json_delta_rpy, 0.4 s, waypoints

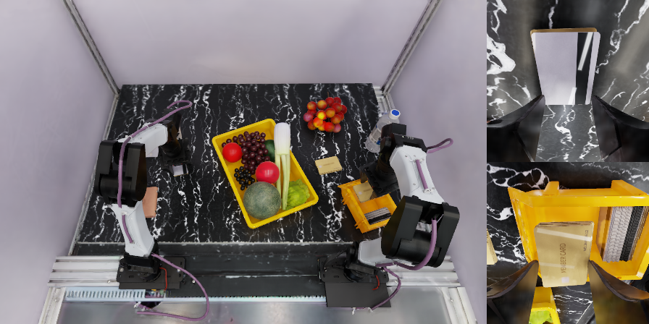R 229 -374 108, 5 -24 -97, -95 -30 2, 54. L 351 258 20, 16 1 -99, 20 -98 2, 53. Camera -172 14 963, 50 1 -86, 0 -100 -1

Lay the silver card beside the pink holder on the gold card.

{"right": {"position": {"x": 1.8, "y": -2.0, "z": -6.5}, "rotation": {"roll": 0.3, "pitch": 0.2, "yaw": 1.0}, "grip": 0.50}, "left": {"position": {"x": -1.3, "y": 0.5, "z": 6.9}, "rotation": {"roll": 0.0, "pitch": 0.1, "yaw": 0.6}, "grip": 0.52}}
